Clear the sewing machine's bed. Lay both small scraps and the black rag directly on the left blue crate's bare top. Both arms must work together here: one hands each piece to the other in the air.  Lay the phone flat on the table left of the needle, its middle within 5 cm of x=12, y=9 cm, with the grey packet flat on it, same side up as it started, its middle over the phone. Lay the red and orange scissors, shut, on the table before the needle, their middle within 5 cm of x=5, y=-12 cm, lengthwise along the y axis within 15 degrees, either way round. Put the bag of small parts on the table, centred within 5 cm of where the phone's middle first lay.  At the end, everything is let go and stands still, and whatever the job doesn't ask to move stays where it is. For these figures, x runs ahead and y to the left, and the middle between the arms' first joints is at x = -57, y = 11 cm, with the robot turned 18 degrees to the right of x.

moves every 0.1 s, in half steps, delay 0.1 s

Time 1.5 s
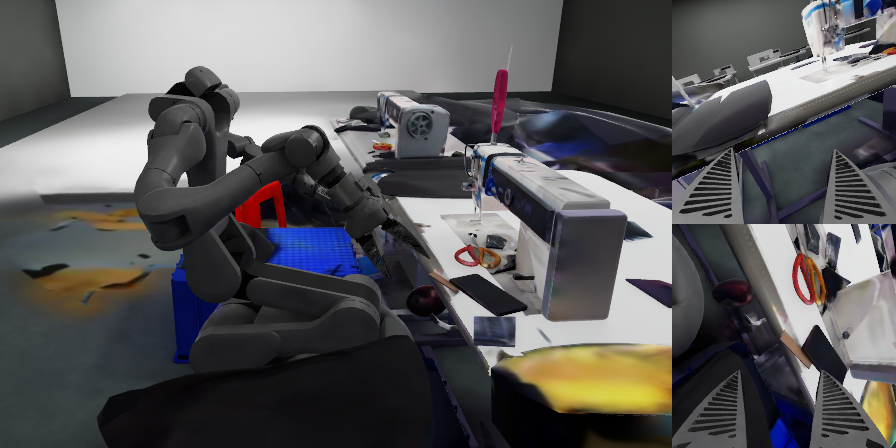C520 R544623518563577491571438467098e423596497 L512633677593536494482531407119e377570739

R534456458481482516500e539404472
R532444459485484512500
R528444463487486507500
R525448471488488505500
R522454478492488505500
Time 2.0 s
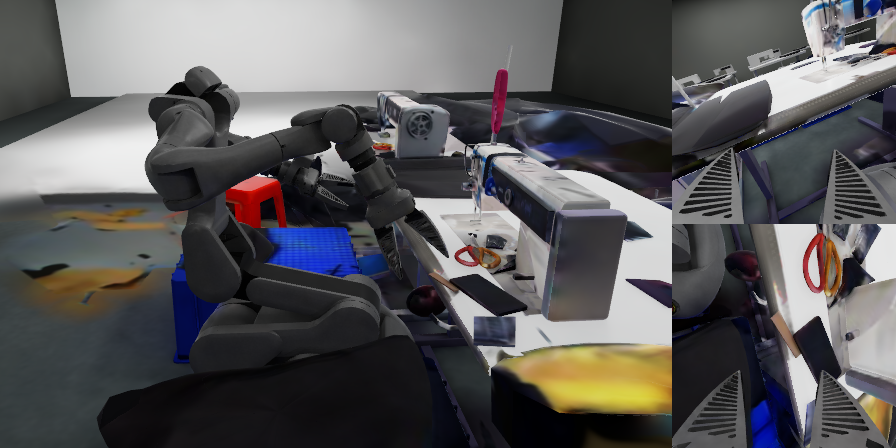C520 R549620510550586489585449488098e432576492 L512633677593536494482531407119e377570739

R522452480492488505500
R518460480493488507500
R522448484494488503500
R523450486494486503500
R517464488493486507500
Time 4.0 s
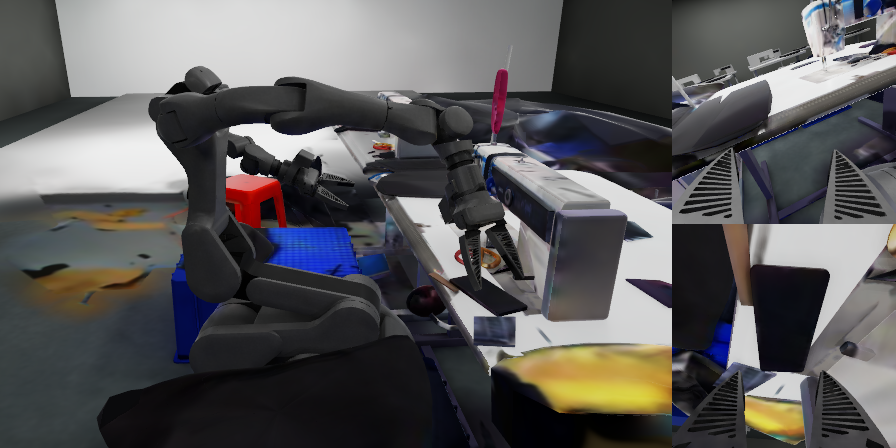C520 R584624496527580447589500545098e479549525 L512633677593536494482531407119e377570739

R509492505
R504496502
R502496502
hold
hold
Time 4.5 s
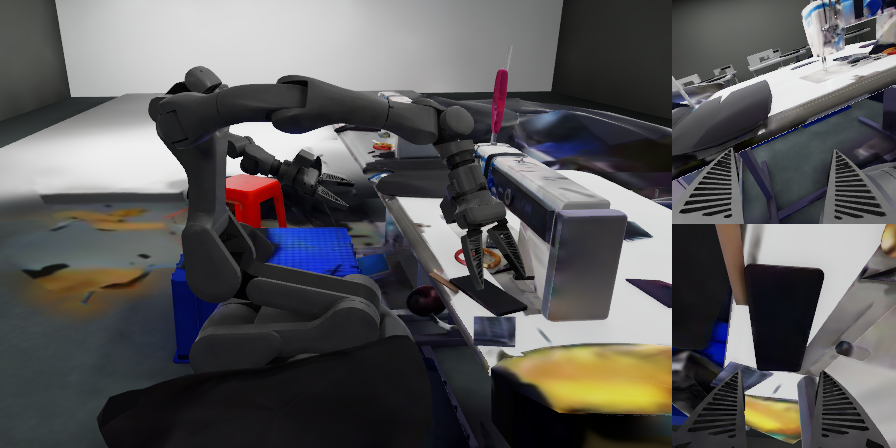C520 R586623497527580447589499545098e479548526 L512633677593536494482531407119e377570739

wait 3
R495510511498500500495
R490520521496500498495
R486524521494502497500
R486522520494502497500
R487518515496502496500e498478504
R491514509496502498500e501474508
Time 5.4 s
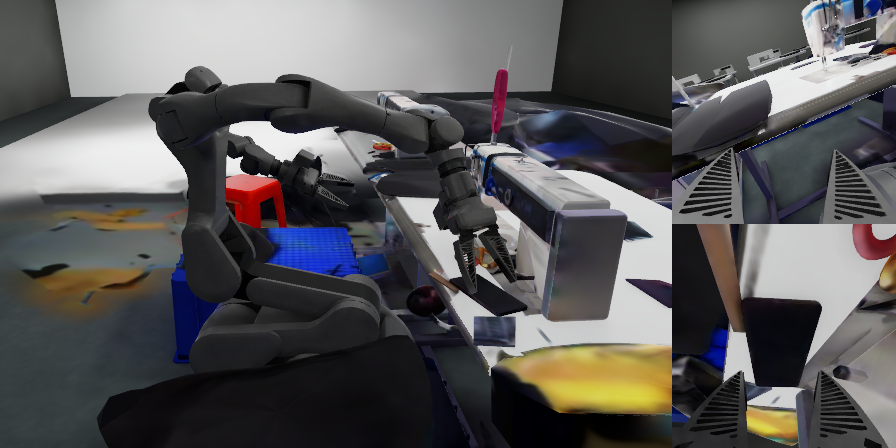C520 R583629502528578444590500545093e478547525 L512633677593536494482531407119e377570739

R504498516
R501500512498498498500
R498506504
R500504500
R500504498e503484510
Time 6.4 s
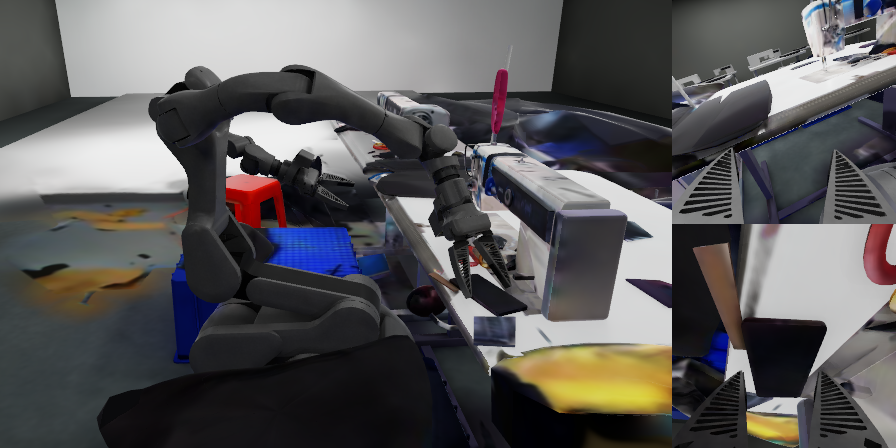C520 R582632504529577443589500545093e479542527 L512633677593536494482531407119e377570739

R500502498500502498495e503490508
R500502498500502498495e503490508
R504496504498500498490
R502498502498500500490
R500500498498500500490
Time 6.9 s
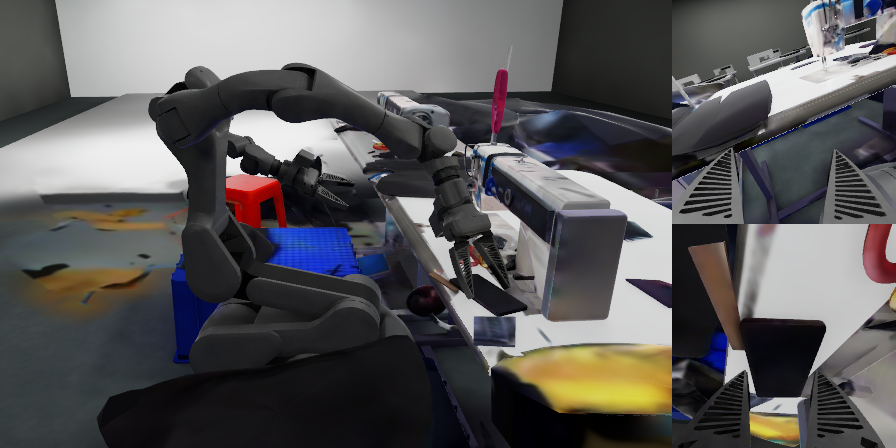C520 R582632504529576443590499544081e479541528 L512633677593536494482531407119e377570739

R498504500500500500490
R498504500500500500490
R500502500500500500490
R500502500500500500495
R500502500500500500495
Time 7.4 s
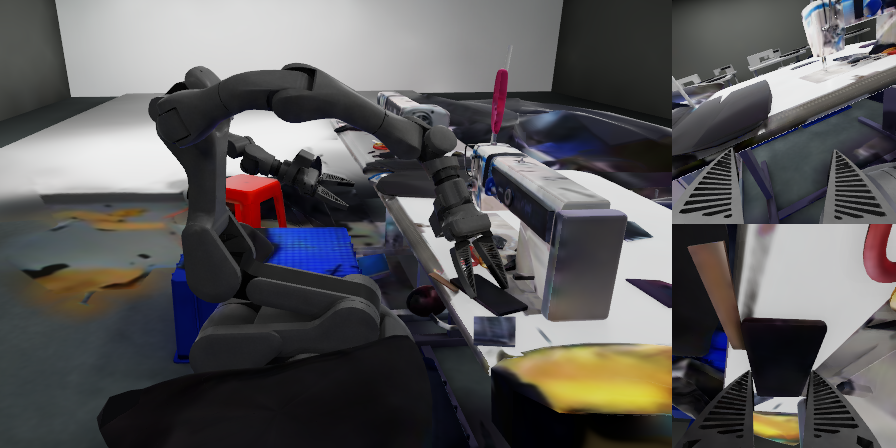C520 R582632504529576442590499544073e479541528 L512633677593536494482531407119e377570739

R498502500500500500495
R498502500500500500505
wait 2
R498498500
R496494500
R492484499
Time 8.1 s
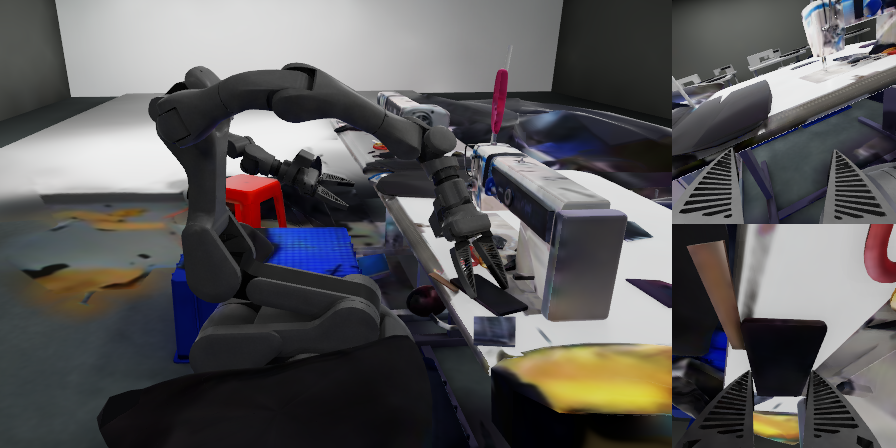C520 R582632504530576442590499545073e479540528 L512633677593536494482531407119e377570739

R488474497
R478458504500500500500
R469450513500498500500e477434494
R470452541502490498500e474424499
R481454572500482496500
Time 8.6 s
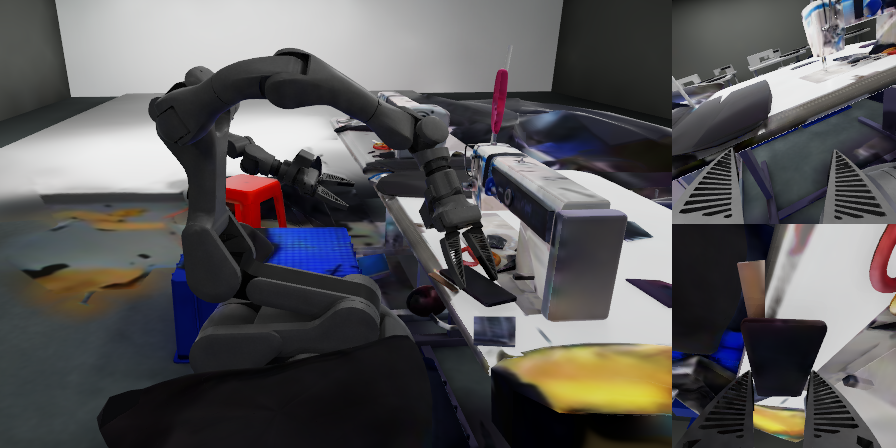C520 R576627507529577443589501547073e476532527 L512633677593536494482531407119e377570739

R486468602500472498500
R490480622500464498500
R497484635500460498500
R499488635500458498500
R499490631500460496500
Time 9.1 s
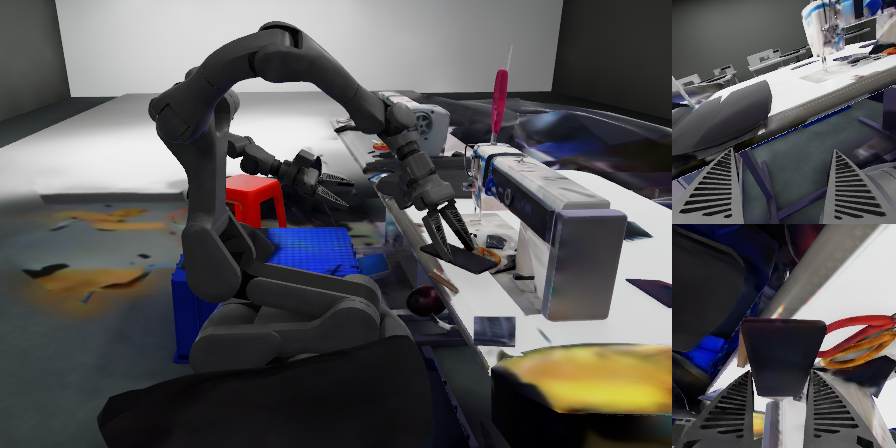C520 R572623535544577454572500569073e472519529 L512633677593536494482531407119e377570739

R497490627500462498500
R499490629498460498500
R497492635498458498500e505500514
R495494631500460500500e509506511
R490506620500464502500
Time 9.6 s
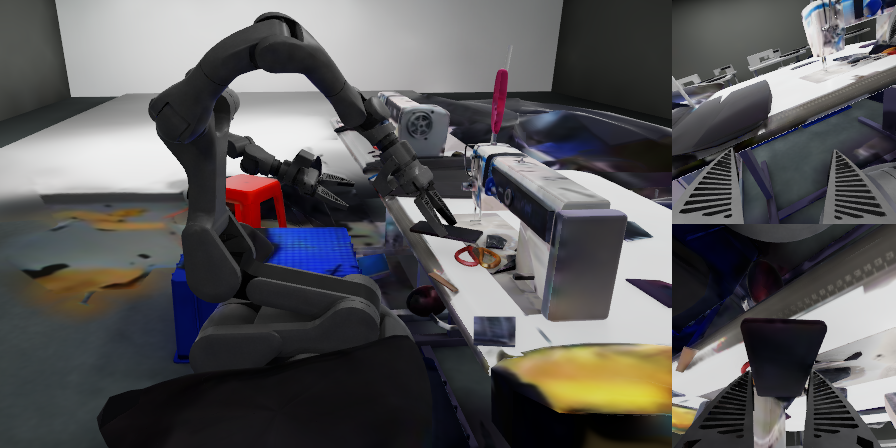C520 R571621569559576473543499590073e472516534 L512633677593536494482531407119e377570739

R491504628500460500500
R489504636500458500500
R490504638498458500500e519516524
R492502638498458500500e523524526
R492508625500460502500
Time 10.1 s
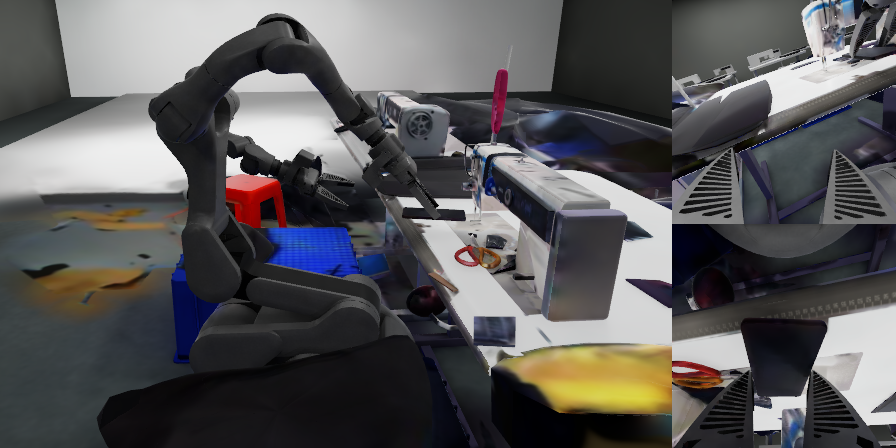C520 R569620603565576496508499600073e475517540 L512633677593536494482531407119e377570739

R492506623500462502500
R493502627498462500500
R493502633498460500500
R501506614500466500500e524538538
R509508594500472500500e523542534
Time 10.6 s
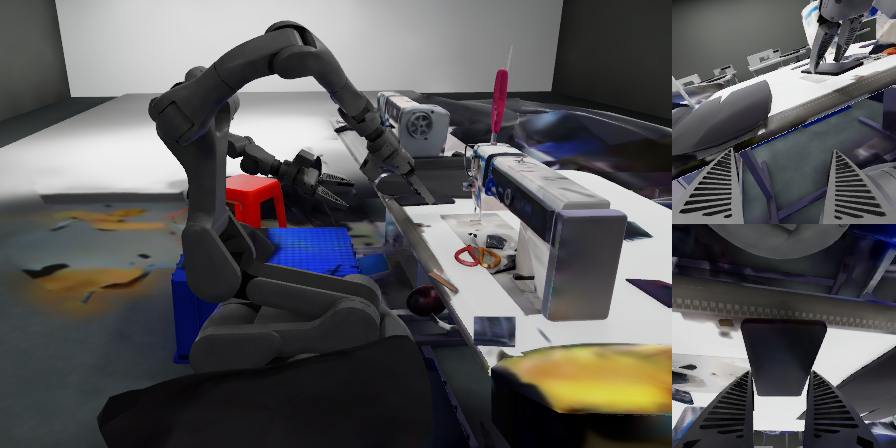C520 R567620636563576518473499596073e480521550 L512633677593536494482531407119e377570739

R524516562500482502500
R539514544498490500500
R549516527
R548520519
R537526510
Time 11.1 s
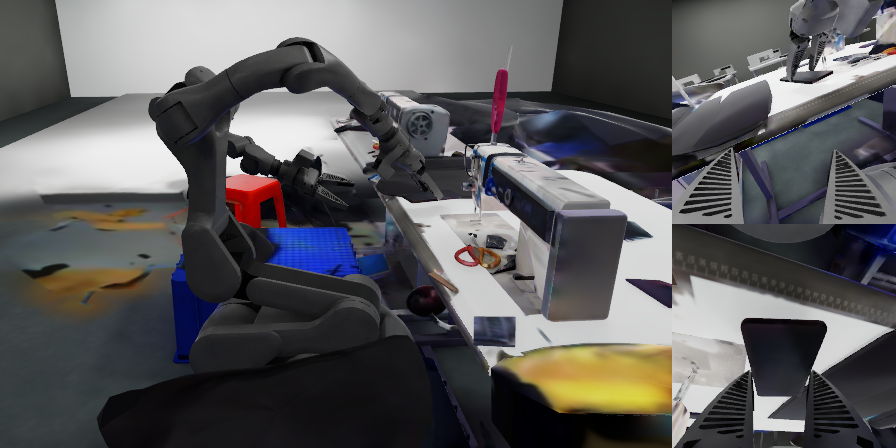C520 R576623649560576525462499593073e484530559 L512633677593536494482531407119e377570739

R525530508
R513534505e509536505
R504534502e508532499
R500528498
R504516496
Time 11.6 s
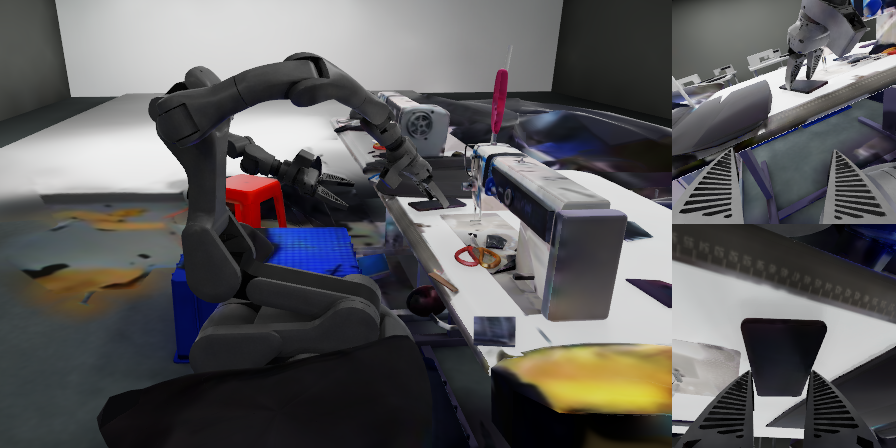C520 R580630651560576525462499592073e486538562 L512633677593536494482531407119e377570739

R506506497
R506504497
R506502497500500500519
R504500498500500500519
R502502498500500500513
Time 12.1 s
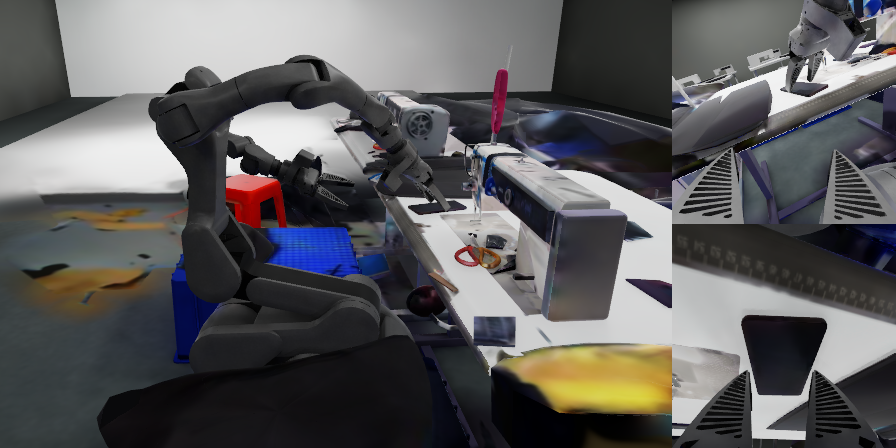C520 R581631650560576525462499593084e486539562 L512633677593536494482531407119e377570739

hold
hold
hold
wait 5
R500496500 L500498498494500501460
R500494500 L502496498486498499460
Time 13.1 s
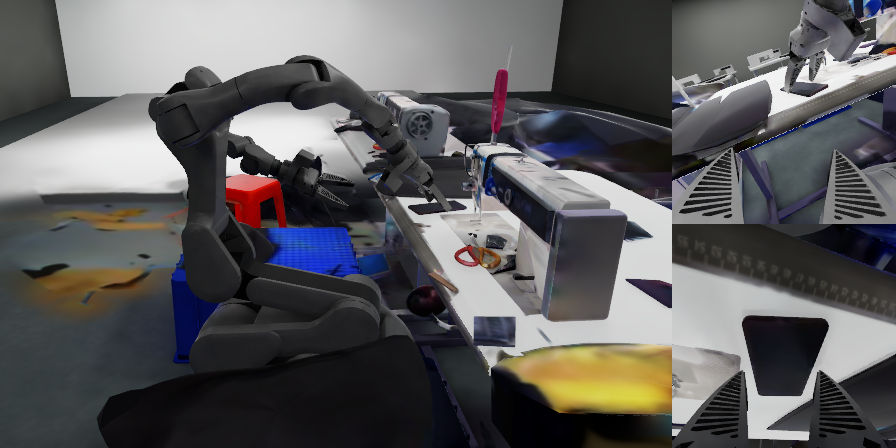C520 R581632650560576525462499593091e486539562 L512633676593536494482531407109e376570738

R500484500 L502492496472496501460e455512472
R500474498 L501490492460494502460e442516462
R500468480500506500460 L506478495444490500460
R498468460500510500460 L507476493434490499476
R496472424502520498460 L508474495434488499490
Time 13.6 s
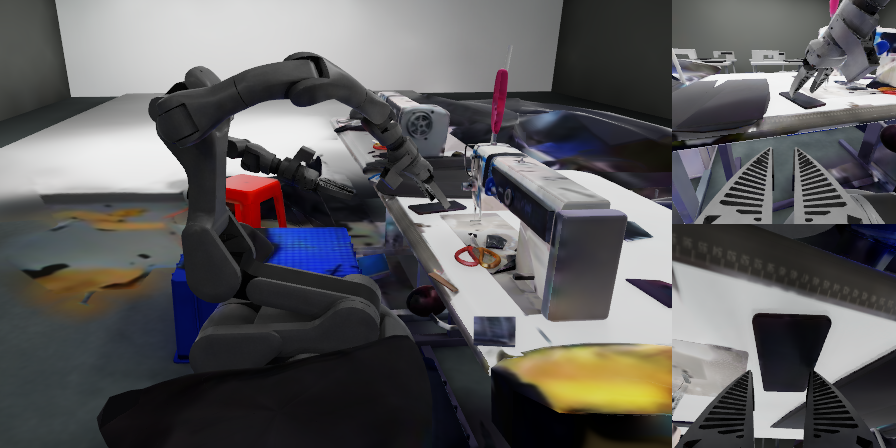C520 R580629647560577523464500593060e485537559 L512630673593534484485495401022e366573731

R497476394502526498481 L508474495436490500500e455530452
R497482372502530500490e488486417 L507474493438490500500e459534450
R498482363502534500500e483496415 L508476497438488498500
R496486362502534500500 L507476493438490498500
R494490362500534500500 L508476495438490500500
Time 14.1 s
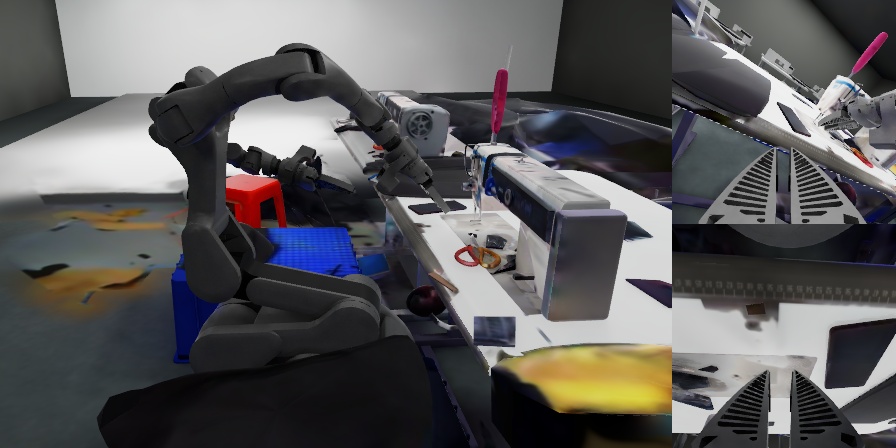C520 R579626618564576509487499599027e482533542 L513625669594522475493440420015e358579722

R497486366500532498500 L507476493438490500500
R495484374502530498500e473506432 L507476491440490500500e484536461
R495484370502532500500e473512432 L507476491436490500500e486538457
R494490364502534500500 L507476489432492499500
R492496362502534500500 L507480491442492500500
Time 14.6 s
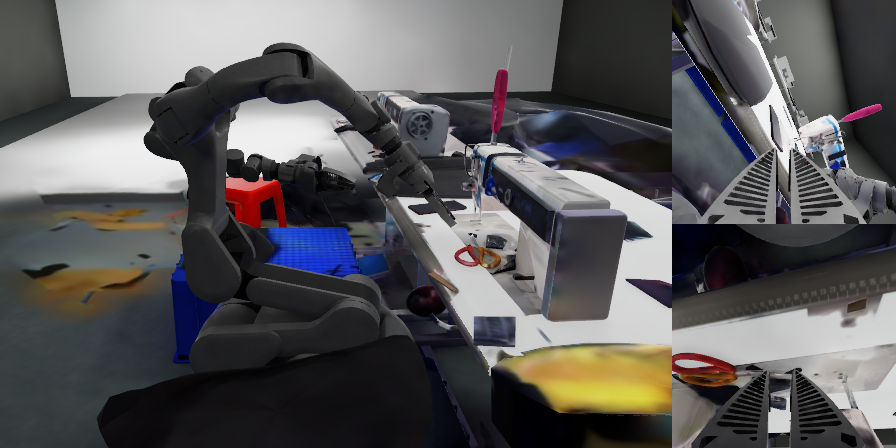C520 R578624585564576491515500599027e476533526 L514619666596508474499406467015e355586714

R492490360502534500500 L505484493454494501500
R495488366500534498500 L504486496468496499500
R493488370500532498500 L502492496480496498500e496516478
R494498398502524500500 L502496498490498499500e496510482
R496504422502520500500
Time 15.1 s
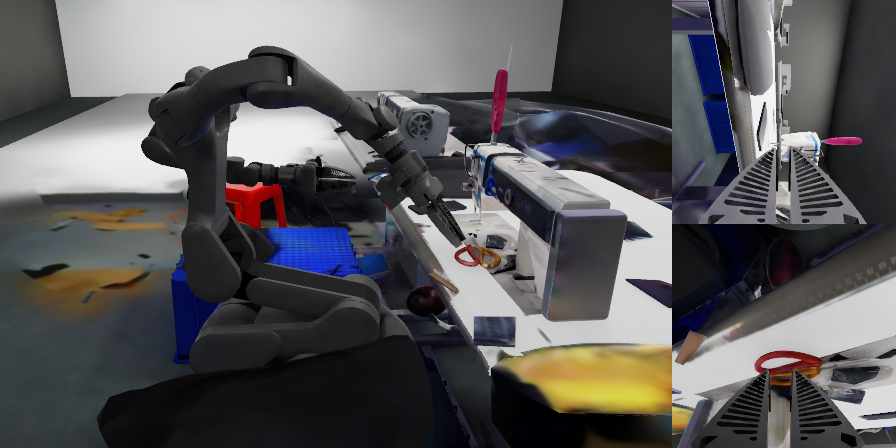C520 R576624551559576474541500591027e469534515 L515616664597500477499400498015e354591709

R500506456500512500500
R498508480500506500500
R497508494
R498502496
hold
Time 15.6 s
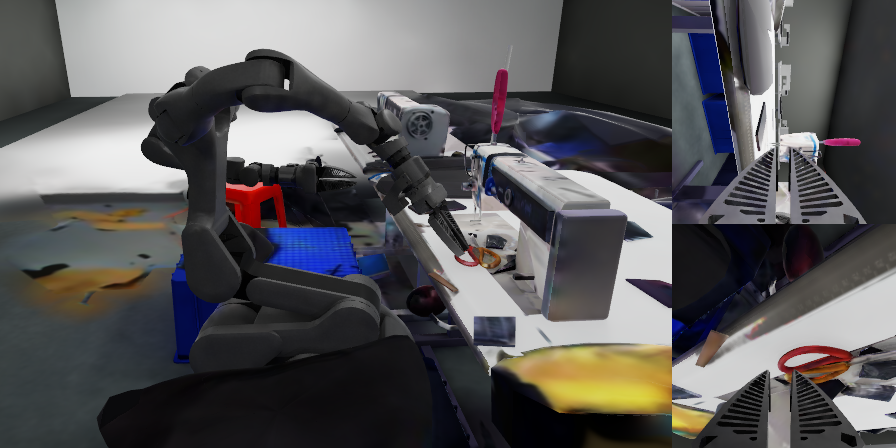C520 R576626543557576470547499588027e467535513 L515615664597500477499400499015e354591708

hold
R506508495
R513516493500498500500
R515520492
R514522495
R512518497500498500500
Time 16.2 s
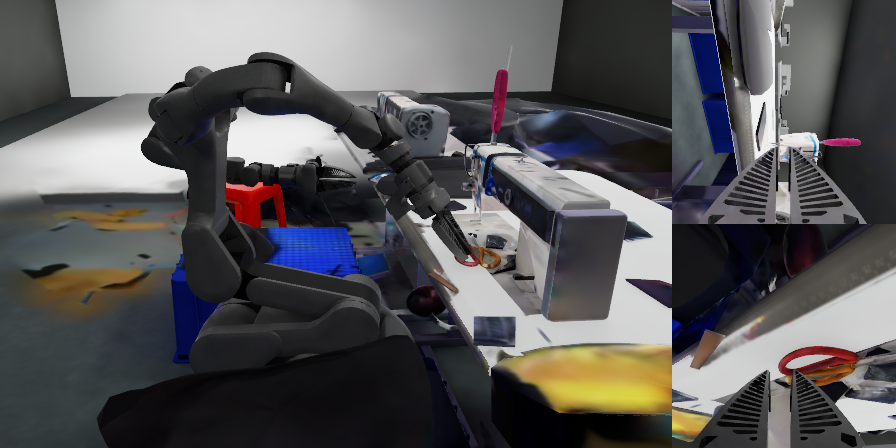C520 R578628542558576470547499588027e468537513 L515615664597500477499400499015e354591708

R508516497
R506512497e502494504
R504510498e503492506
R504498502
R502496502
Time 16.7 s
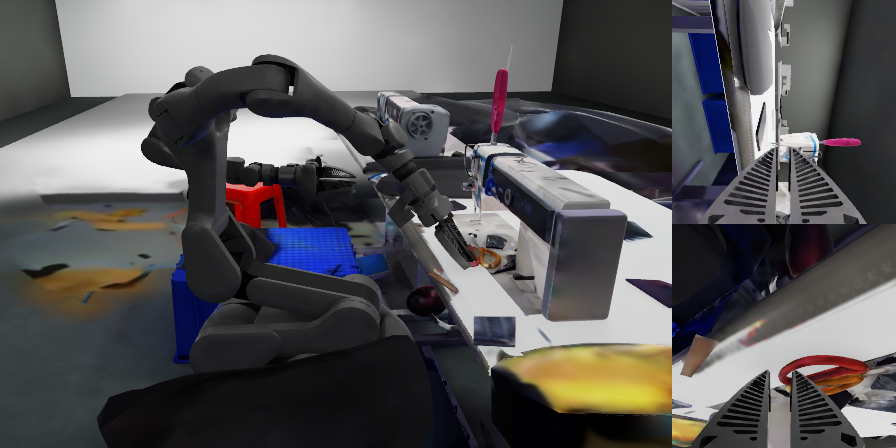C520 R579633541558576471546499589027e469537514 L515615664597500477499400499015e354591708

R502496502500498500472
R502496502500498500472
R502496502500500498489
R502496502500500498488
R502496500500500500488
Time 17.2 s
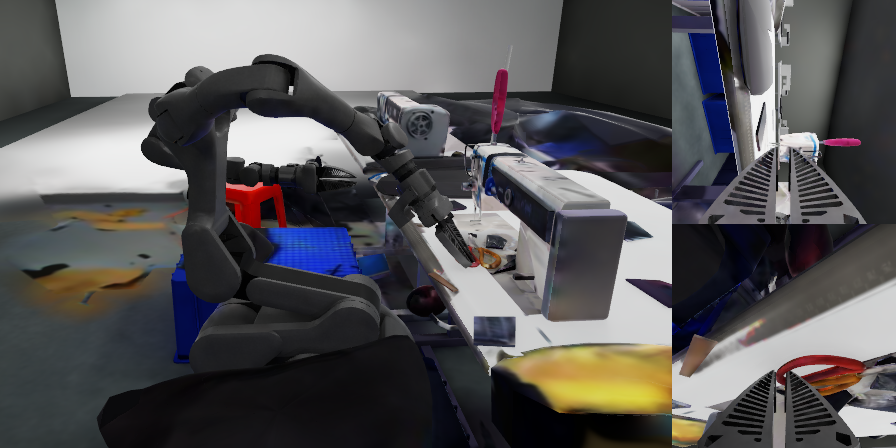C520 R580633541558576471546499589012e469537514 L515615664597500477499400499015e354591708

R502496500
hold
hold
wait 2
R500496500
R500492500
